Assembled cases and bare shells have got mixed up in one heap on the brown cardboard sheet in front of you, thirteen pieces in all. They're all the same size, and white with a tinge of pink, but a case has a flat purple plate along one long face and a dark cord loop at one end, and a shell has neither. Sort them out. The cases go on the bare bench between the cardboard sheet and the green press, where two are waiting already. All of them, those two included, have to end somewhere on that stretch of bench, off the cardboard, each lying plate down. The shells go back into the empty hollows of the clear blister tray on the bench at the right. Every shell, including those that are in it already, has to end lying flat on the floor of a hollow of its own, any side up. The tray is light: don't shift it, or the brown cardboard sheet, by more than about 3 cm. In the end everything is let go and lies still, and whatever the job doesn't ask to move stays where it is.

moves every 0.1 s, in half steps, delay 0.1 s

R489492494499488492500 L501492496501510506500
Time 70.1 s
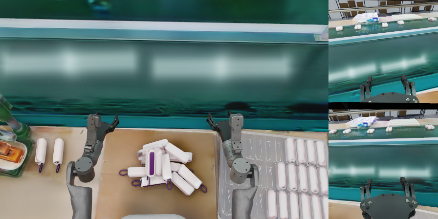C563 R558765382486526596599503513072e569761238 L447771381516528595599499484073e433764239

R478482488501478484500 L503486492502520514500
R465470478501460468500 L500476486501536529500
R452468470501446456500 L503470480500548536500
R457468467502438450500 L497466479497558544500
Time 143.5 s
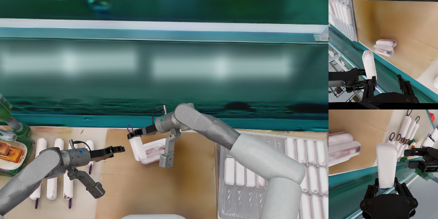C563 R474758351430571503433436462036e583700302 L464757336560571537428568487054e373696250

R502498502 L547484487502500486500
L537494494501500492500
L529502495
L517504495
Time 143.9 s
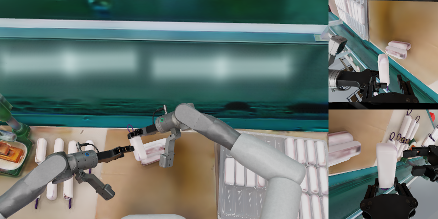C563 R474758352430571503433436462036e583700302 L472754335566564539434574488054e373697251

L507502493
L503502496
L501502496
L501502496
L501502496
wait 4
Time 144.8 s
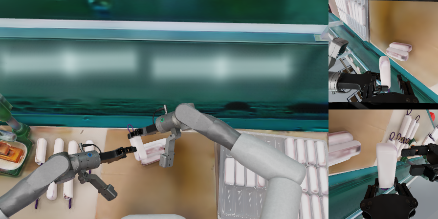C563 R474758352430571503433436463036e583700302 L474754334566564539434575488054e373698253

L519516507500502498500
L540532515499504496500
L544538517
L536534518
L518520511500500500460
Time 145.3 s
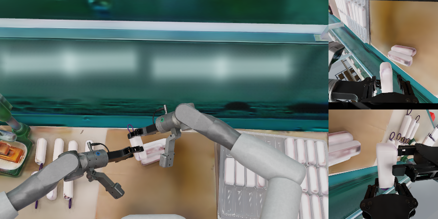C563 R474758352430571503433436463036e583700302 L480759337568563537435575489054e375701259

L507508505500500500460
L499500504500500500460
L500500502500500500473
L500500502500500500473
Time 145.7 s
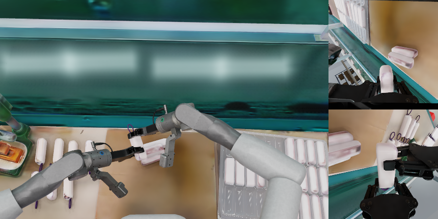C563 R474758352430571503433436463036e583700302 L482761337568564537435575489028e376702261

L500500502500500500473
R500500500500500500515
R500500500500500500515
R514484500500498500513
R531468499
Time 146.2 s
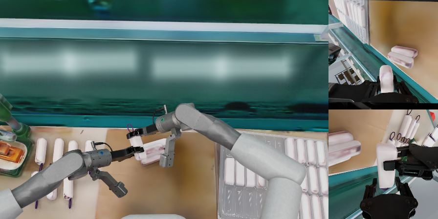C563 R475758351430571503433436463048e583699301 L482761338568564537435575489028e376702261

R557472509511484494496 L481508491497500506490
R574486516520466487500 L463516480494502511490
R578514529527450482500 L427528462490504527490
R577534537534436477500 L403538448484506538490
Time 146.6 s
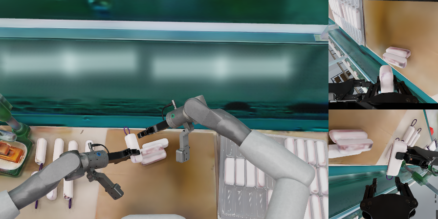C563 R486755353434575498438444445046e586696301 L476764334563570534430570487028e375701259

R574556530539422474500e452436521 L390542444480508547490
R582570529545410471500e444432523 L386546443477510553490
R589586526548400467500e438448522 L388546443477510553490
R586594522546398465500e438474518 L388548443477510555490
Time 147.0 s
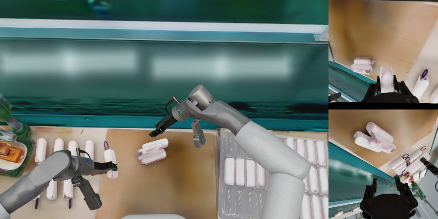C563 R496763359445583492466469411046e580690303 L453774322536592517409538484028e374698254

R558596517539416474500 L391550444478510549490
R526594512533428485500 L401550448481508542490
R512584500520452489500 L427546462488504526490
R501566496511472494500 L452540470492502515490
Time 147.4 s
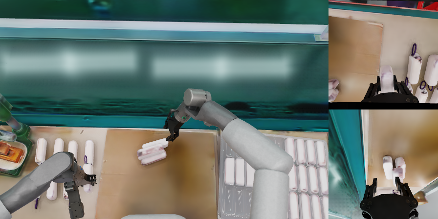C563 R506782362465593490521497402046e570690306 L432784312504600503401504487028e374698255

R500536500507488497500e479502503 L474524484495500505490
R502514498e488492502 L491510492
R506500503
hold
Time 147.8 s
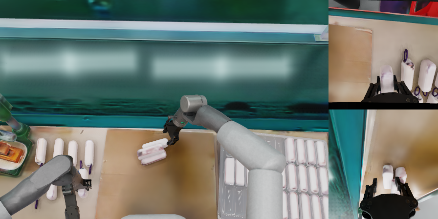C563 R506788362467594490529500404046e566691307 L427788309500600500401500487028e374698254

hold
hold
R494478497501498496512 L498518498
R491454491501498492512 L499536496
R467448468504498486509 L499546492
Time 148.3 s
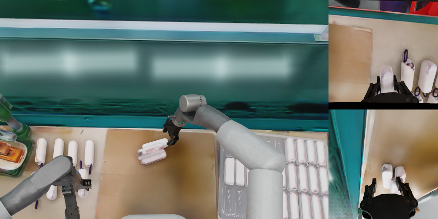C563 R506786361470595491529500404053e566689307 L427790309500600500401500487028e374699254

R448456447507500481500 L501546494
R437490437505498481500e458458499 L503536496
R438520442505496483500e447484502 L503528496
R465542464502496488500 L502514498500502500518
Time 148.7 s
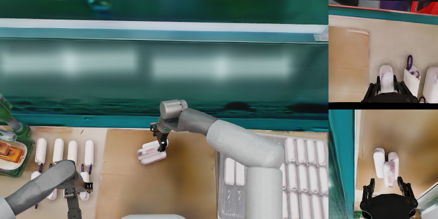C563 R496781352481598495529500404058e561681307 L427798309500600500401500487028e374700256

R482546483 L502506498500502500518
R496544499 L502476498500500500516
R496538497 L502452498498500500505
R498522500500500500460 L516416529503492480510
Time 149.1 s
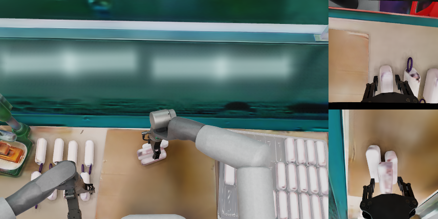C563 R492789348485599495530499405058e556684307 L427797307500600498401500487045e374700255

R500508500500500500460 L530394555504482460510
R502502502502500500460 L538396593507472442507
R502500502502500500463 L548412615507468432500
R502478500500500500463 L549430621505468434500
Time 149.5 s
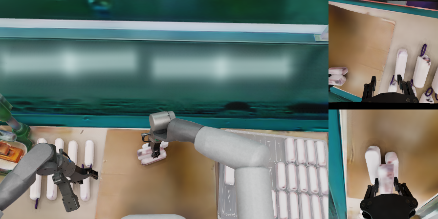C563 R492791348484599495530500405037e556685307 L436778319533594501409533474054e373697252

R502458500500502500463 L552442620504472438500
R527440506500520500490 L542462590503480458500
R553434509500538500490 L528480563502488476500
R591444517500560500490 L517490531500496488500
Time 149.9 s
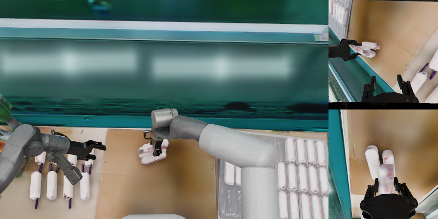C563 R496783348485599496521499402037e561681306 L445768339565575512433563461054e375699258

R611458514500574500490 L504498511
R622476511500580500490
R614482510500580500490
R610492508498582502490
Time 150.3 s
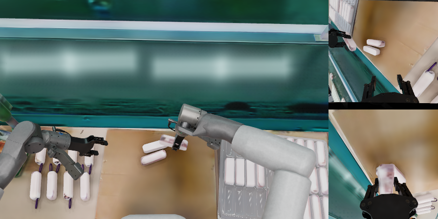C563 R518775352486599505467500406037e582679302 L446767342567573513436566460054e375700260

R606498507500582502490
R607504505500582502490e569512458
R614506506500586500490e555480460
R640508514501594496490e554474456
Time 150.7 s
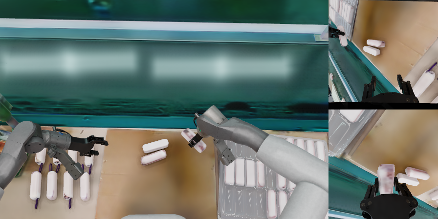C563 R536775353488599511422498437037e598686294 L446767342567573513436566460054e376700260

R652512514501598496490e554486454
R642524513503584496490
R622532511502568498490
R584538505500544500490
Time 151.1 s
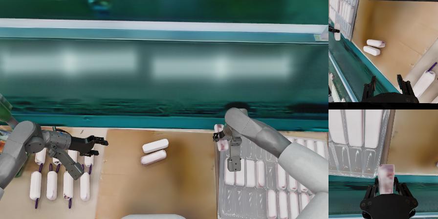C563 R562778357498598517400499495037e606683287 L446767342567573513436566460054e376700260

R553540500500526498490
R521526497500512500490
R509510497
hold
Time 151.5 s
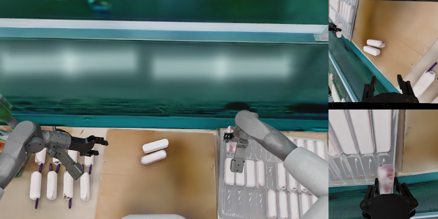C563 R572784357502598517401500511037e609686285 L446767342567573513436566460054e376700260

hold
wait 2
R503514494500498500490
R506528489502494498490
R506532489
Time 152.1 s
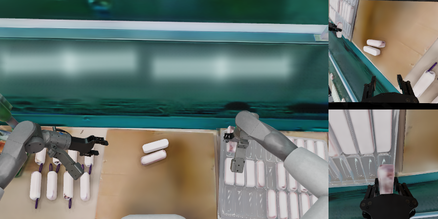C563 R572785357502598518401500510037e609686284 L446767342567573513436566460054e376700260

R501528492
R500524498
R500524498
R500516498500500500514
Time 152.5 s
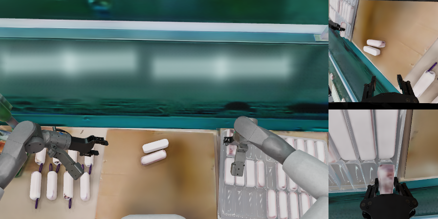C563 R572790356502598519400500509037e609688284 L446767342567573513436566460054e376700260

R500508498500500500508
R498480500500502500506
R496456499
R458444497500514500500
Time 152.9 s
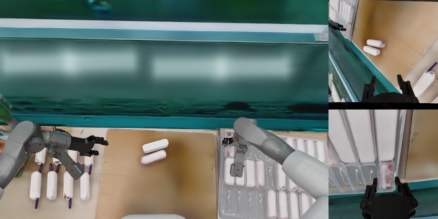C563 R572790355502598518401500510045e609688285 L446767342567573513436566460054e376700260

R422448492498526502500
R383462485495534505500
R371476481493542505500
R362490478491548505500
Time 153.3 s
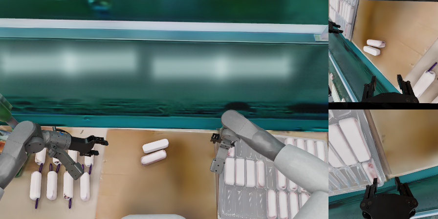C563 R556781353503599514406498534044e603686289 L446767342567573513436566460054e376700260

R360498476491552505500
R362506478493552507500
R362508476493554507500
R364514474491552505500e398510542
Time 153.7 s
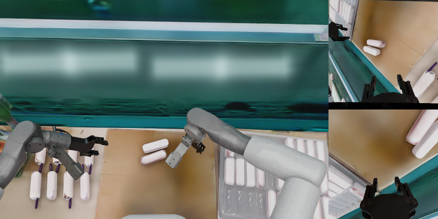C563 R528780349503600508427497568044e587688300 L446767342567573513436566460054e376700260

R362516476491550505500e391510537
R373518484495544503500
R374522480495538505500
R404526481495524503500
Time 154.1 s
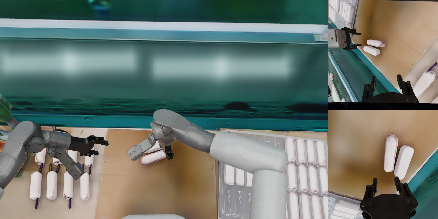C563 R501783345501600502456499590044e568692306 L446767342567573513436566460054e376700260

R433526487498514502500e437512504
R470516495498506500500e467500501
R496504501
R504500503
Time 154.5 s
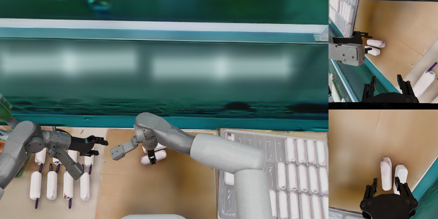C563 R489787343500600499464500593044e557695307 L446767342567573513436566460054e376700260

hold
hold
R500520500
R500538500
R498542498
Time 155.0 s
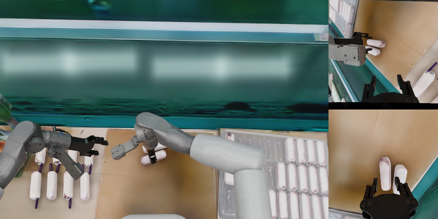C563 R490789343500600500464500593044e556696307 L446767342567573513436566460054e376700260

R498536498
R498528498
R500526498
R498522498
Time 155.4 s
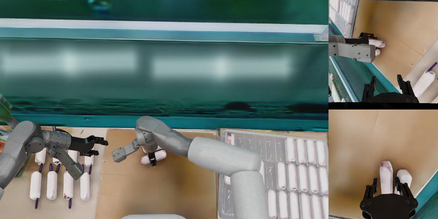C563 R490796343500600500464500593044e555700307 L446767342567573513436566460054e376700260

R498522498
R498514498502500500460
R500508500502500500460
R500502498500500500468e496492501
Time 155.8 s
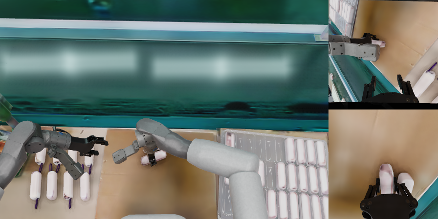C563 R489799343500600500464500593030e554702306 L446767342567573513436566460054e376700260

R500502498500500500473e494490501
R502502500500498498473
R500502500500498498473
hold
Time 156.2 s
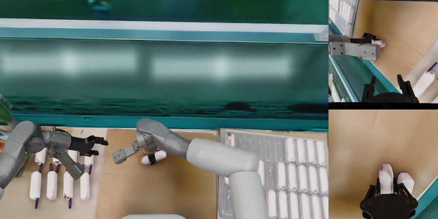C563 R489799343500600501464499593028e554701307 L446767342567573513436566460054e376700260

hold
hold
R500478498
R500454498
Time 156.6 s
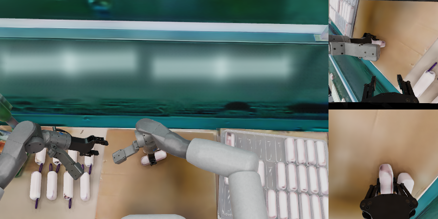C563 R489799343500600500464500593028e555700307 L446767342567573513436566460054e376700260

R531434507500490500490
R563426514500480502490
R602436520502470500490
R622448522502464500490
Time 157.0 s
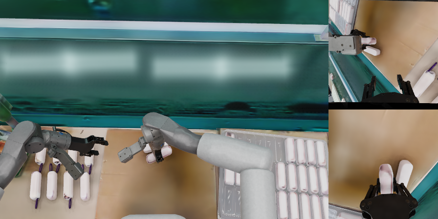C563 R498787343500600499454500589028e563692307 L446767342567573513436566460054e376700260

R635462520500460500490
R637466520500456500490e588444470
R637474518500454498490e579448464
R638474522502454498490
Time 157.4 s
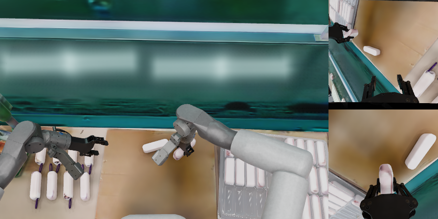C563 R524781346500600499428500569028e582683302 L446767342567573513436566460054e376700260

R639482520500454500490
R637486520500456500490
R637492520500458500490
R637496520500460500490
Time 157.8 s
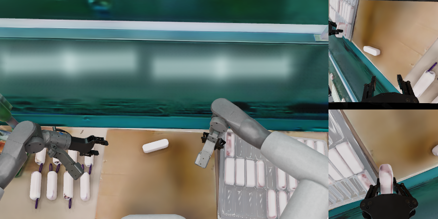C563 R552778350500600499408501539028e596679294 L446767342567573513436566460054e376700260

R633506519500468500490
R625512518500472502490
R589526510500482502490
R556532507500492502490
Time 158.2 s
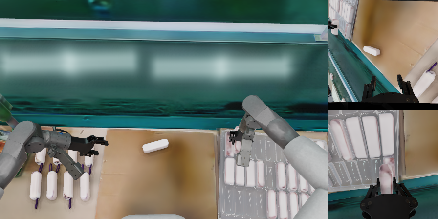C563 R577780353501600500401501515028e604680288 L446767342567573513436566460054e376700260

R520520501
R506506501
R498496502
R498496502
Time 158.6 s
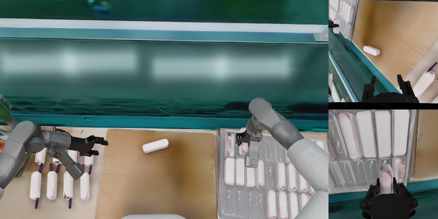C563 R582784354500600499401500512028e606683288 L446767342567573513436566460054e376700260

R498496502
R498496502
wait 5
R501514496
R501528494
R499534494
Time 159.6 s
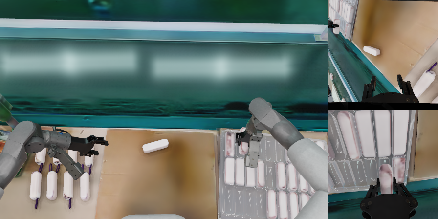C563 R582785354500600500401500512028e605684288 L446767342567573513436566460054e376700260

R499530496
R500528500
R500528500
R500518500500500498514
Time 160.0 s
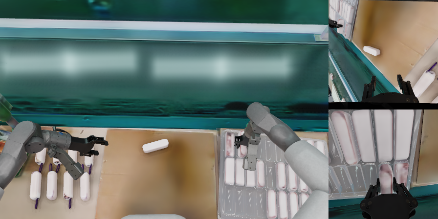C563 R582790353500600499401500512028e605686288 L446767342567573513436566460054e376700260

R498506500500500498512
R498480502500500500510
R494458501500502500500
R461446506502516500510
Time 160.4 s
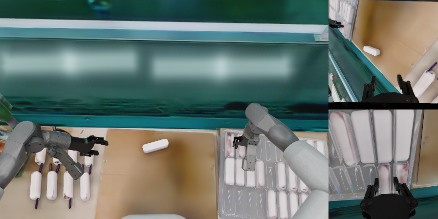C563 R582789353500600499401501513038e604686289 L446767342567573513436566460054e376700260

R428450507502526500510
R391464509500536500506
R375478510500546500500
R365492509500552498500
